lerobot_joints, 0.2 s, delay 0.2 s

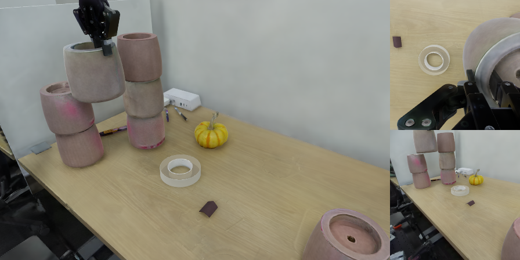R joints 4 -16 15 -111 3 97 16, 445 174 403, 1 -2 -100, -3 100 -2, 23. Camera 76 -368 556, 69 50 -52, 59 -81 0
{"j1.pos": 4.3, "j2.pos": -16.3, "j3.pos": 15.2, "j4.pos": -111.2, "j5.pos": 2.7, "j6.pos": 96.9, "j7.pos": 16.1, "grip.pos": 27}

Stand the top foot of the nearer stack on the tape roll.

{"j1.pos": 1.4, "j2.pos": -15.7, "j3.pos": 10.3, "j4.pos": -114.7, "j5.pos": 2.9, "j6.pos": 101.0, "j7.pos": 8.5, "grip.pos": 0}
